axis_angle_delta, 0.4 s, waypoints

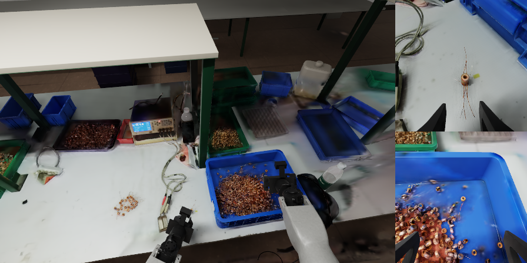R 597 -299 155, 78 -8 -62, 1 -99 14, 89. L 434 113 85, 75 -24 -62, -36 -93 -8, 33. Base. Camera 158 61 975, 66 0 -75, 0 -100 0

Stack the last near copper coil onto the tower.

right position: 0.0 0.0 0.0; rotation: -0.03 -1.00 -0.02 0.1
left position: -1.0 0.6 0.5; rotation: -0.29 -0.96 -0.07 1.2; gripper: 3.4
